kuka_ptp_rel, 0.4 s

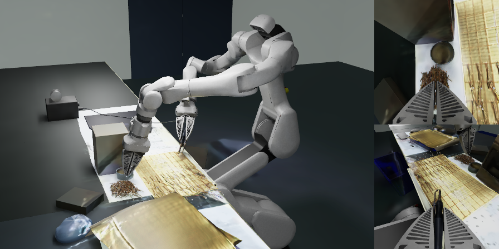R joints -89 -60 4 -151 44 -59 23, 352 -56 80, 34 63 -70, 88 -47 0, 22. L joints -12 43 93 -78 -14 28 -57, 669 175 65, 25 -20 -95, -96 2 -26, 3. Camera 975 1683 816, -32 -88 -34, -94 35 0

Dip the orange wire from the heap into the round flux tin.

R: GRIP(0.0)
L: PTP_REL {A1 -4.25, A2 -15.27, A3 4.08, A4 3.66, A5 1.35, A6 22.69, A7 -5.22}
L: GRIP(0.0)
